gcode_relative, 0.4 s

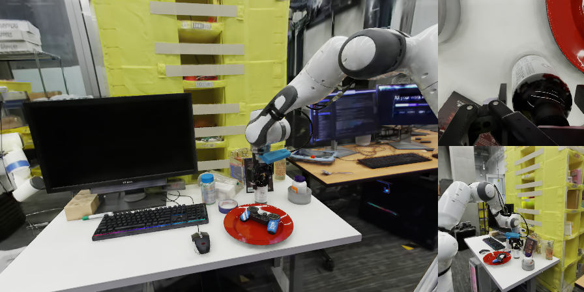R 647 -31 84, -2 0 -100, 1 100 0, 75. Camera 17 614 521, 80 -54 -26, -58 -82 -6

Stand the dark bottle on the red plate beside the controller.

G91 G1 X-0.1 Y-0.1 Z4.0 A0.0 B0.0 C0.0 S24.2
